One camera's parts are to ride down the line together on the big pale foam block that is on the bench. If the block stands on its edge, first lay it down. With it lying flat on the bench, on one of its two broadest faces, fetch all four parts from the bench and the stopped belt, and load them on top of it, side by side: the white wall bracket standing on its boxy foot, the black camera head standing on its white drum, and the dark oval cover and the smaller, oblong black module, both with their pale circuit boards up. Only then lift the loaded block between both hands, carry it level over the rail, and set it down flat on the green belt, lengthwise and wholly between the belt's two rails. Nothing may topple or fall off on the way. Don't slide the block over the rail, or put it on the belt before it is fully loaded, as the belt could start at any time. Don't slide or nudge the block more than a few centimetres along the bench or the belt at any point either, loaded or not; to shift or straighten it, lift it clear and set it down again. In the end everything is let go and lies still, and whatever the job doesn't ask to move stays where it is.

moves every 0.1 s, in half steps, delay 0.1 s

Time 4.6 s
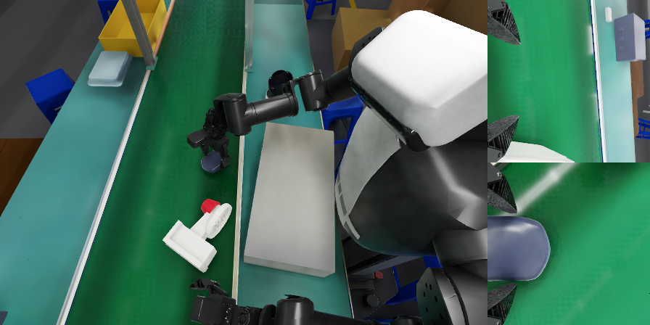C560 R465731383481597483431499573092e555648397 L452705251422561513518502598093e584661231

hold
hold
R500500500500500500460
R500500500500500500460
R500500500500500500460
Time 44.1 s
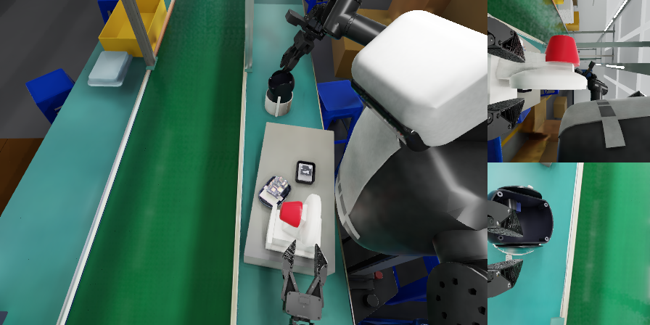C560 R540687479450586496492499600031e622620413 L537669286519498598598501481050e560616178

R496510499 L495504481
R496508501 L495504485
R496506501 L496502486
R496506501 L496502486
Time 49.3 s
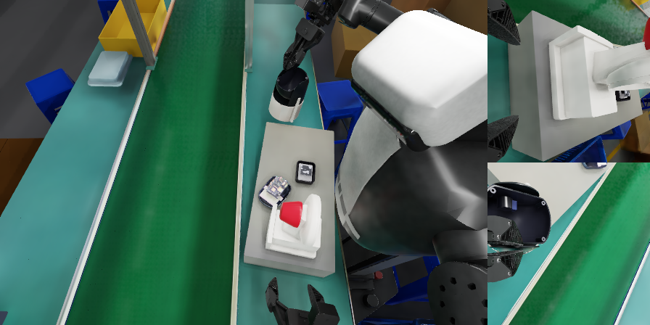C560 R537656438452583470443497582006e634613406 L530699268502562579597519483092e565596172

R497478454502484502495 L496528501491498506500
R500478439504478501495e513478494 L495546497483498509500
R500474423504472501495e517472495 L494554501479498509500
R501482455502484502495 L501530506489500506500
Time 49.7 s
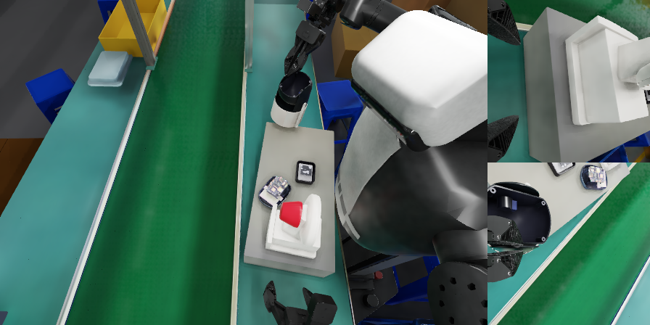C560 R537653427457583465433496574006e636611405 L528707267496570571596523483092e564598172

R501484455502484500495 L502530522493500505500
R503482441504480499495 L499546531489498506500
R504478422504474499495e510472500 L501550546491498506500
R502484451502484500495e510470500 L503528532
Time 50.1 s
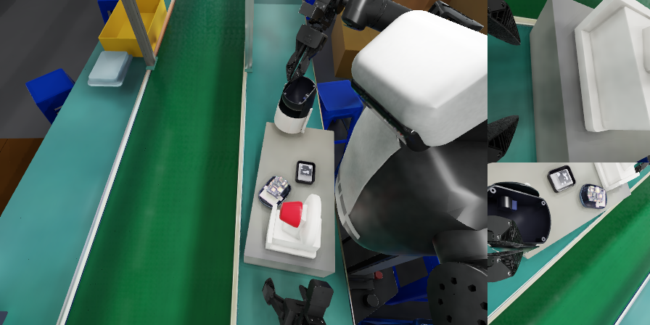C560 R538650416462584461424496565006e638608404 L527716270492576565595525482092e563604174

R505490455502484498495 L505508515
R507492440504480497495
R507492430503478495495
R504492451502484498495e503474506
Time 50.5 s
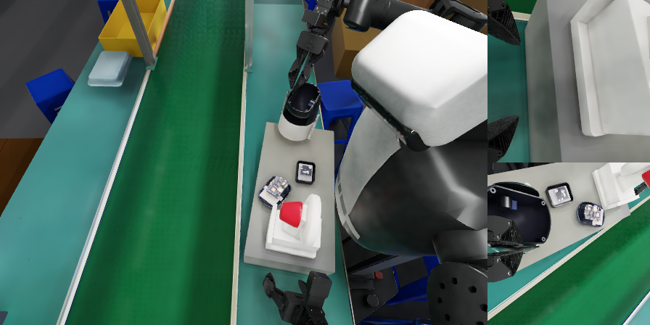C560 R539649405469585458417498556006e639604404 L528718273492576565595526482092e562608175

R502502463502488498495e503472506
R505512471502490498495
R505514471500490498495
R502512475500492500495
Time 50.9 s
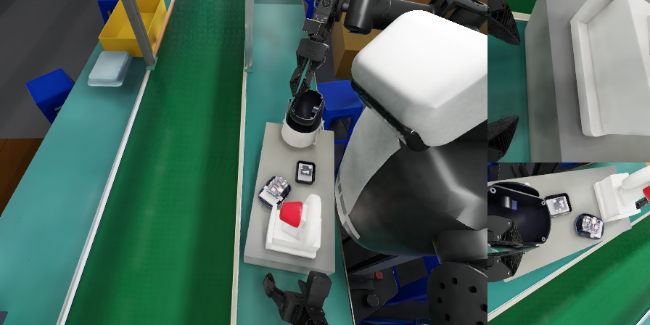C560 R540651398474586456413499550006e639600405 L528718273492576564595526482092e562608175

R501508480500494500495
R501504482500494500495e500484502
R501504484e501482504
R502502486500494500495
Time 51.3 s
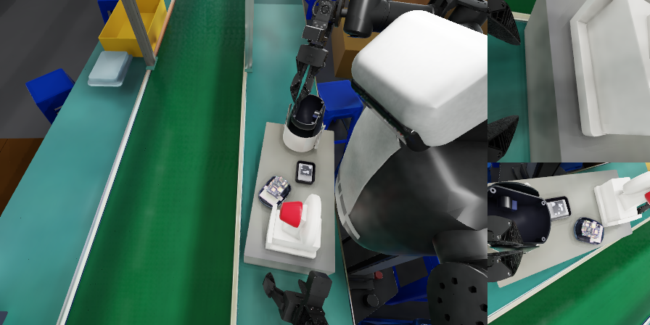C560 R541654395476586456412500548006e640599405 L528718273492576564595526482092e562608175

R500502486500494500495
R500502486500494500495
R500502486
R498498490
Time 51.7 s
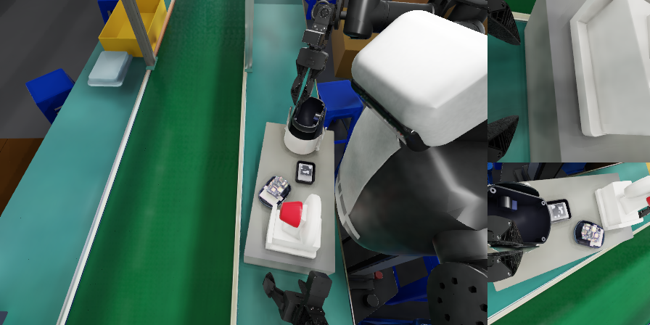C560 R542655393478587455411501546006e640597405 L528718273492576564595526482092e562608175

R497496494
R497496496
R497496496
R497496496
R497496496
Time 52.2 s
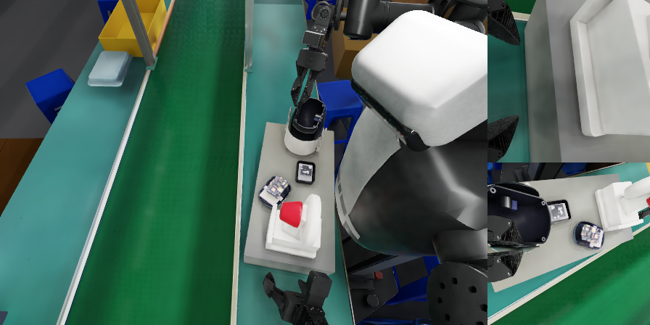C560 R542655393478587455411501546006e640597405 L528718273492576564595526482092e562608175

R498496498
hold
hold
hold
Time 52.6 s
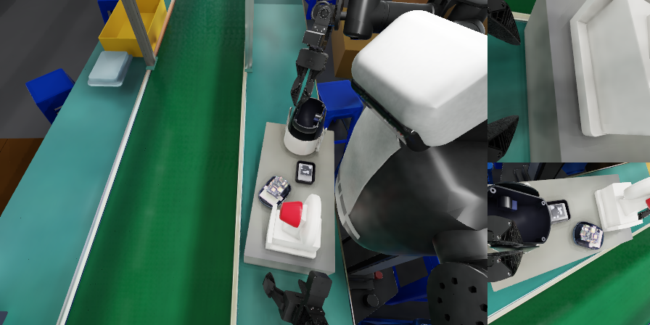C560 R541655393478587455411501545006e639597406 L528718273492576564595526482092e562608175

hold
R500508500
R498514500500498500495
R500516500
R500516502
R502516502502500500495
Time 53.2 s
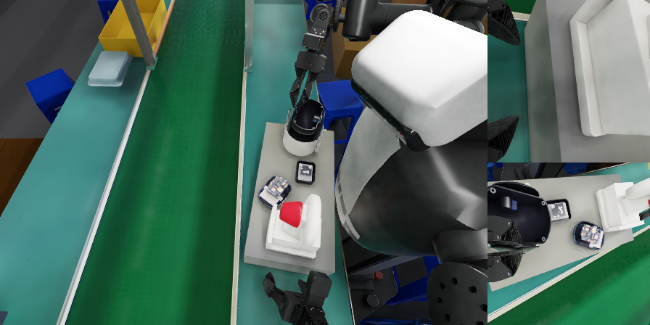C560 R541656392478587455410500544006e639597406 L528718273492576564595526482092e562608175

R500514502
R502512500
R502512500
R502508502
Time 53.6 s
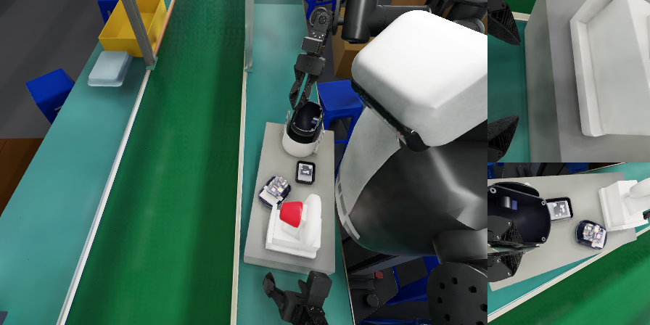C560 R541659392478587456410499543006e639597406 L528718273492576564595526482092e562608175

R502504502
hold
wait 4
R500502502500500500540
R500502502500500500540
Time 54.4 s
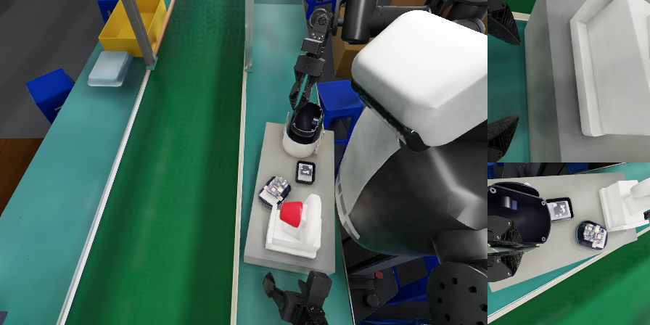C560 R541659392478587456410500543008e639597406 L528718273492576564595526482092e562608175

R500500502500500500540
R500500500500500500540
R500500500500500500540
R500500500500500500540
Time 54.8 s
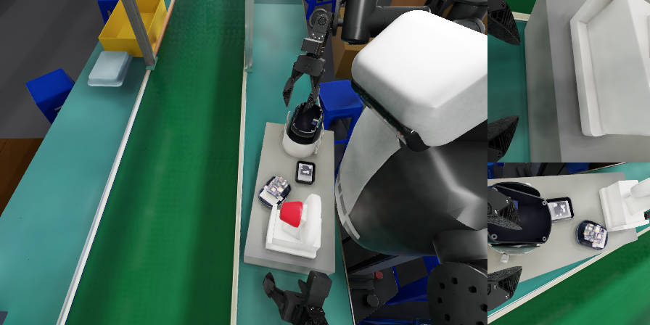C560 R541659393478587456410500543059e639597406 L528718273492576564595526482092e562608175

R500500500500500500526
R500500500500500500513
hold
hold
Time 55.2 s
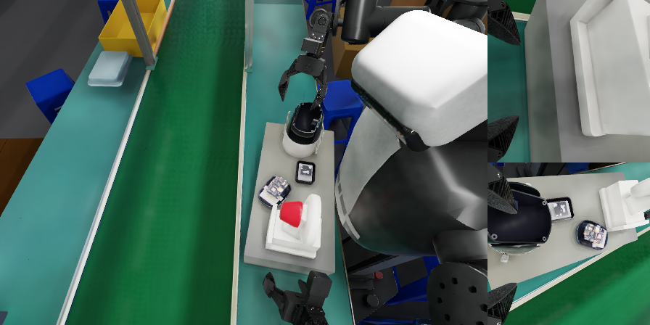C560 R541659393478587456410500543092e639597406 L528718273492576564595526482092e562608175

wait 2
R500498502
R500496502
R504480510
R509466517
R509450529
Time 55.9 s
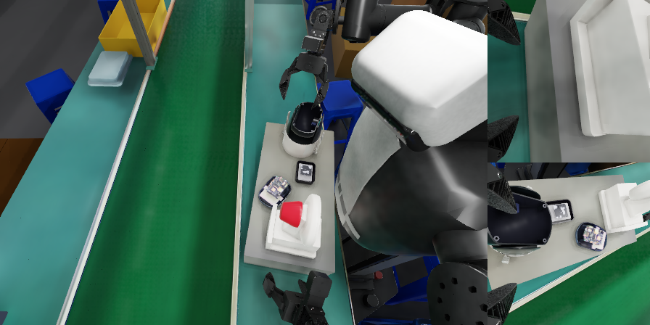C560 R542657393479587455410501543092e639597406 L528718273492576564595526482092e562608175

R512440535
R507452556509498509500
R503470570519496515500
R502486550514498510500e512482486
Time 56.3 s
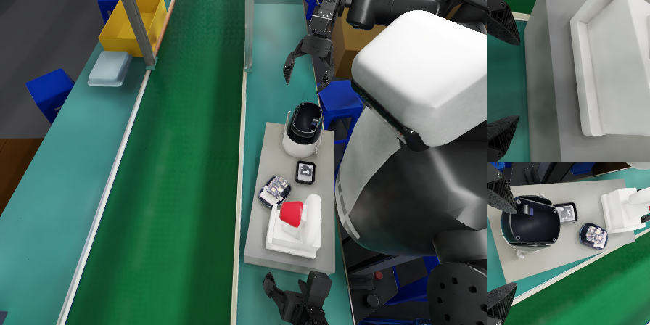C560 R544648402477588458409496541092e641597404 L528718273492576564595526482092e562608175

R503512544514496512500e514482484
R507536554520492513500
R510536547514496510500
R508542537510496513500
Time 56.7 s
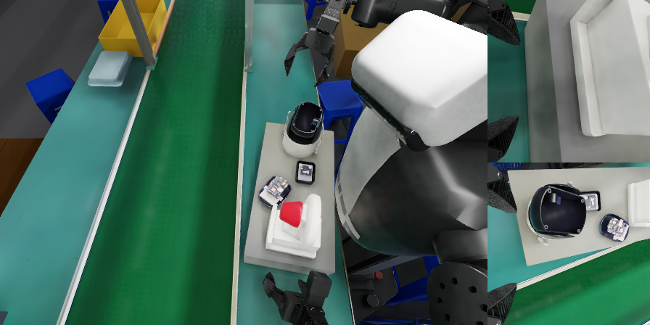C560 R545651412470590468408483536092e643596400 L528718273492576564595526482092e562608175

R507552541513494516500
R510556539512494514500
R509558533510492513500
R511564531506492513500
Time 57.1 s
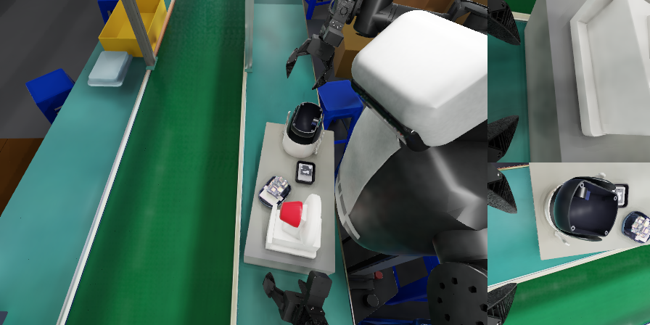C560 R546661420463590475409470528092e645601396 L528718273492576564595526482092e562608175

R513564528504494514500
R514566524504494514500
R515568520502494514500
R515566518500494512500
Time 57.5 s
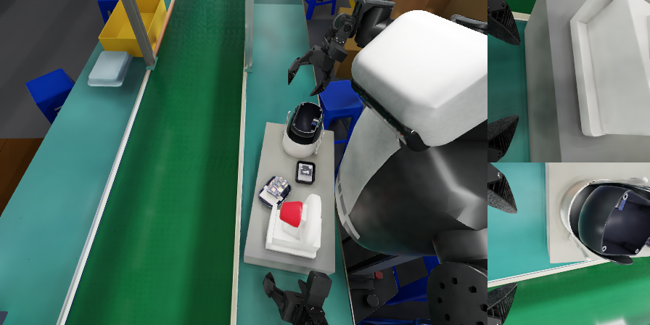C560 R549673425456587477411460520092e644608394 L528718273492576564595526482092e562608175

R514568512498494511500
R513570508496494511500
R513568506496494511500
R512568500494494511500
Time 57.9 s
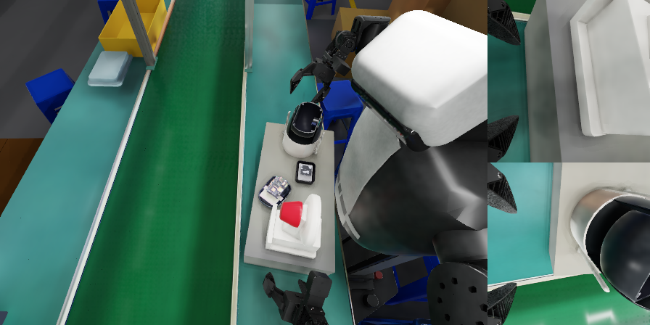C560 R552687428450583474413453516092e641615394 L528718273492576564595526482092e562608175

R511570494494494511500
R511570494493496509500
R508568487491496509500
R505564479489496510500
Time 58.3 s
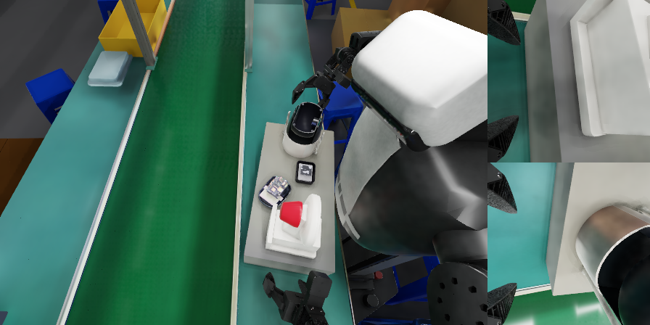C560 R556701426446578468416448514092e636623395 L528718273492576564595526482092e562608175

R502558477489498510500
R500538486495500505500
R494526485496500503500
R490522477e496508499
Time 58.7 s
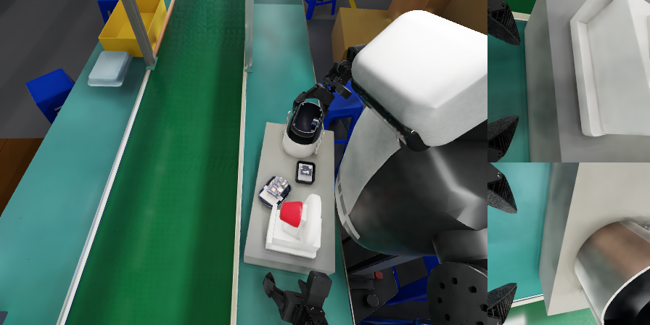C560 R557711423443574463418445515092e631630396 L528718273492576564595526482092e562608175

R492522475497500505500e498504498
R497518478
R499516484
R494510487498498502500
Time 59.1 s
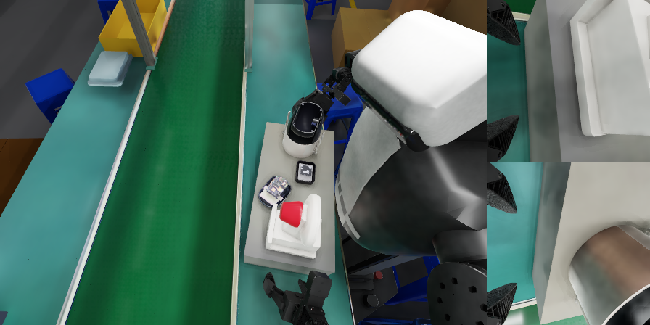C560 R556715419442572462419443516092e630631395 L528718273492576564595526482092e562608175

R494508487
R494508491
R494506491e503490508
R494506489498500500500e504488512
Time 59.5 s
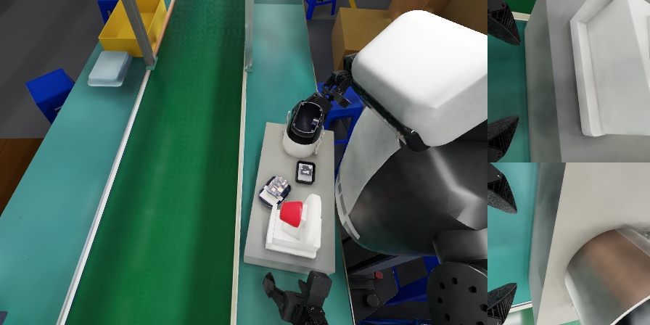C560 R555717417441571462420443516092e629632394 L528718273492576564595526482092e562608175

R500508488
R499506492
hold
hold
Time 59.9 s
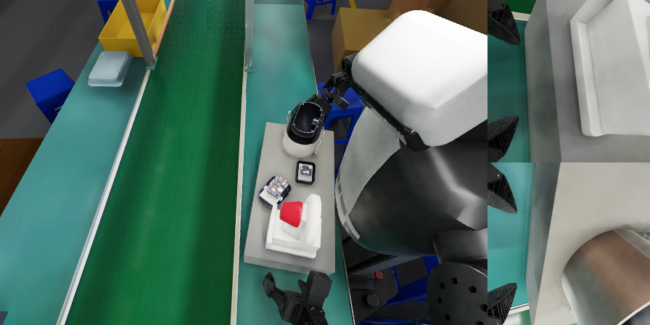C560 R555718415442572461419443516092e630631395 L528718273492576564595526482092e562609175

hold
R492498477498498502500 L505498517
R488498461 L509498531
R489500457 L512496539
R492498465 L511500531500500498500
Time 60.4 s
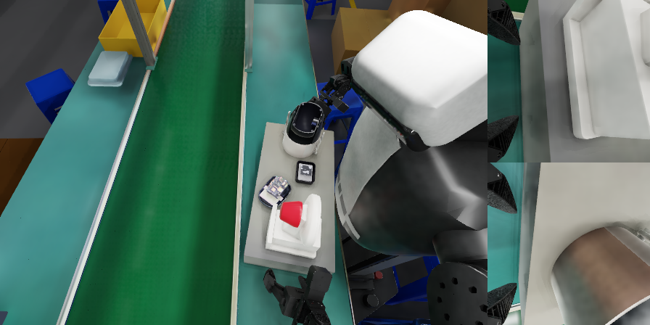C560 R553718411442571460420443516092e631632393 L528718277491576564595526482092e561610176

R497498478500498502500e513488494 L507500519
R498496478e511486504 L506496513
R500498478 L508494513
R500498474496494501500 L509492517504502499500
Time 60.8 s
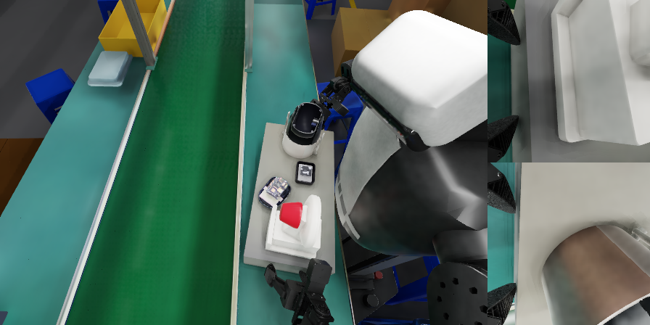C560 R552718408441571461420442516093e633631391 L529718279491577563595525482092e560612176

R499498470494494503500 L509490521506504499500
R501496467494494503500 L512488524506504499500
R499496466496494503500 L512486526506502499500
R499496466496494503500e505490503 L512486526508502499500
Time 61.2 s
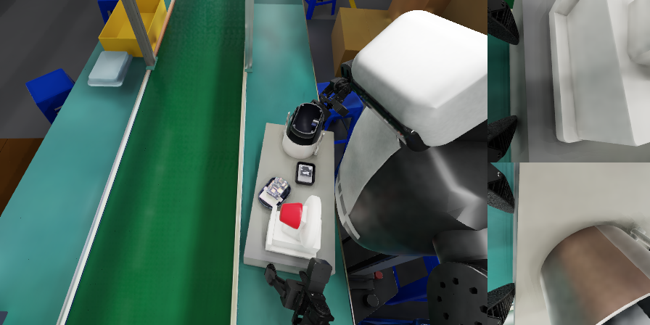C560 R552718408441571461420442516093e634630391 L529718280491577563595526482093e560613177

R499496468494494503500e505488507 L515484532510504498500
R501496467494492501500 L516482534510504496500
R499496470494492501500 L516482536510504496500
R499496470494494503500 L516482536510504498500
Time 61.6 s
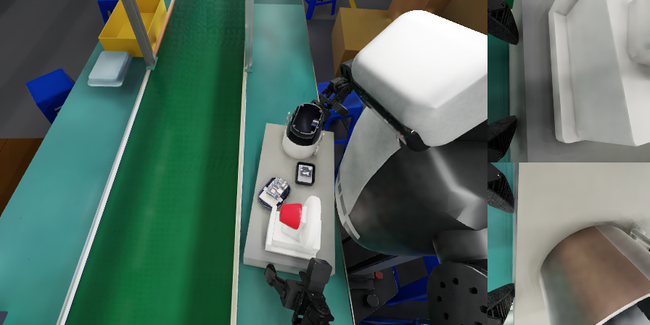C560 R552718407441571461420442515093e634629391 L529718280491577563595526482093e560613177

R501496469494494503500 L518480534510504498500
R501496469494494503500 L518480534508504499500
R501496469494494503500 L516480534508504499500
R499496470496494501500 L518480534510504496500
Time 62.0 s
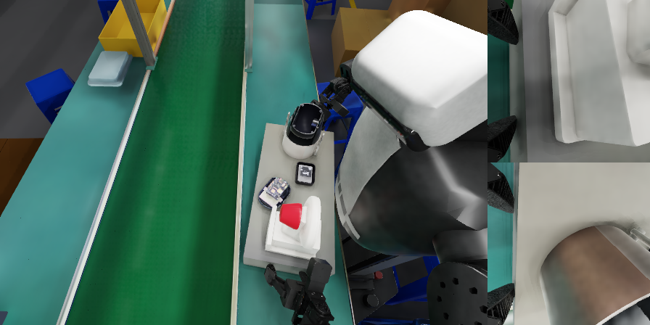C560 R552718407441571461420442516093e634629392 L529718280491577563595526482093e560613177

R499496470496494501500 L518480534510504496500
R499496468494494503500 L516480534510504496500
R499494470494494503500 L518482534510504498500
R499494470494494503500 L518482534510504498500
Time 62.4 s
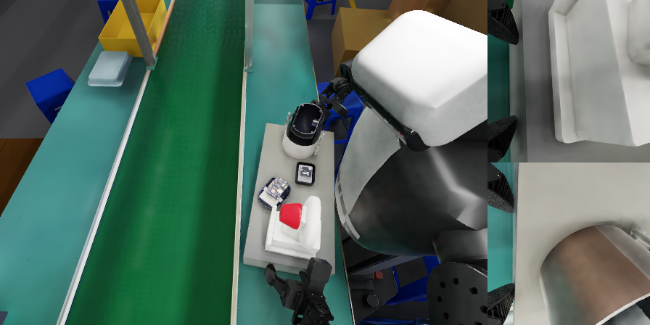C560 R552718407441571461420442516093e634629391 L529718280491577563595526482093e560613177

R500494464494490503500 L518478538512504498500
R500492460494488503500 L521472541514504496500
R498464460493488505500 L521444545514504498500
R493434459493490507500 L522414549516504497500
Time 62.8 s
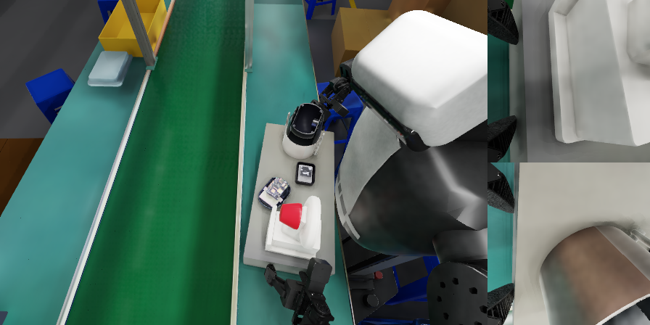C560 R552717407442571460420442515093e635628392 L529718279491577563595526482093e561612176

R477420459493490507500 L508398551516506499500
R467420457495490507500 L496396549516506499500
R444442452495488507500 L477422544514504500500
R427464449493488507500e488498524 L462444541514504500500
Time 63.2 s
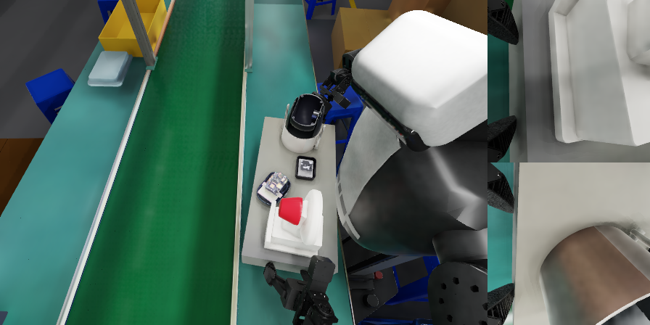C560 R549706407442571460420442515093e638623393 L527706279491577564595525483093e561606174

R427476447493486507500e480508526 L462458539514504500500
R426476443493486507500 L459464537514504500500
R422480446493488507500 L457468537514504500500
R422480444493486509500 L455468538512504502500
